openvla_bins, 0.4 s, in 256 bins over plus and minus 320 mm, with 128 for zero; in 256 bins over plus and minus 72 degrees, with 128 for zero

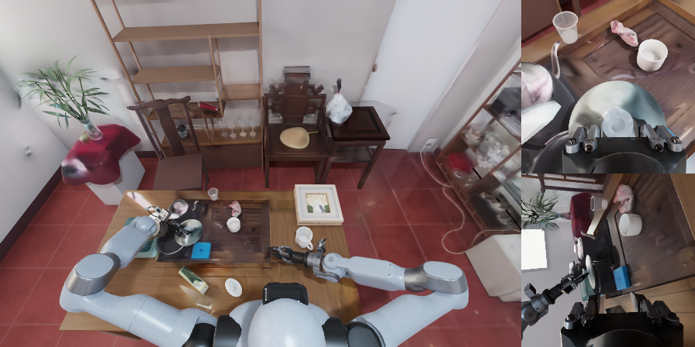R 49 365 1088, -85 -2 53, 34 73 59, 45. L -386 301 1233, 36 26 90, 78 45 -44, 42. Camera 1254, -2 -65 -76

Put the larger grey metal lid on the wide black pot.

128 128 128 128 128 128 131 101 139 129 124 114 119 79
